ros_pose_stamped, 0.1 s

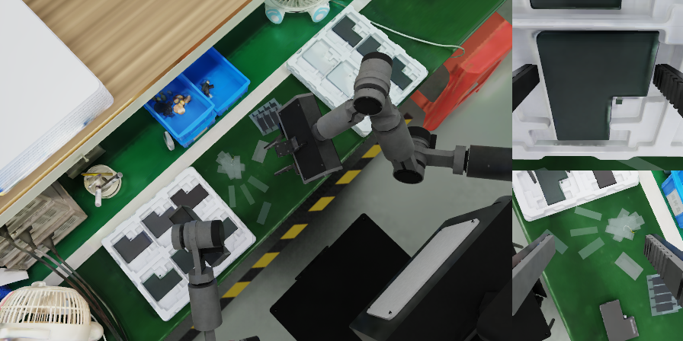R 427 -2 265, 28 38 -88, 91 -40 11, 57. L 436 211 17, 0 -16 -99, 100 -3 0, 72. Camera 268 208 1187, 18 -17 -97, -70 -72 0
right_pose: {position: {x: 0.4271, y: -0.0025, z: 0.2648}, orientation: {x: -0.805, y: -0.541, z: -0.228, w: 0.084}}
right_gripper: {position: 0.0565}
left_pose: {position: {x: 0.4358, y: 0.2106, z: 0.0166}, orientation: {x: 0.715, y: 0.694, z: -0.058, w: 0.058}}
left_gripper: {position: 0.0719}

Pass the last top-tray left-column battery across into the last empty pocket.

right_pose: {position: {x: 0.4270, y: -0.0024, z: 0.2646}, orientation: {x: -0.806, y: -0.540, z: -0.227, w: 0.085}}
right_gripper: {position: 0.0556}
left_pose: {position: {x: 0.4362, y: 0.2106, z: 0.0218}, orientation: {x: 0.715, y: 0.694, z: -0.058, w: 0.058}}
left_gripper: {position: 0.0804}
